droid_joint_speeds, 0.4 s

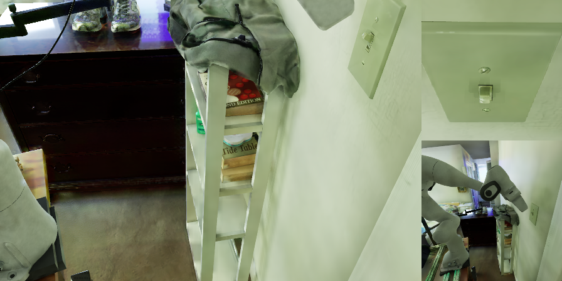R joints -12 -27 -9 -144 -6 152 47, 471 -175 444, 55 -19 -82, -32 -95 0, 0. Camera 174 -517 622, 30 69 -66, 92 -40 0

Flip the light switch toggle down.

[0.03, 0.31, -0.02, 0.23, 0.07, 0.09, -0.04, 1.00]
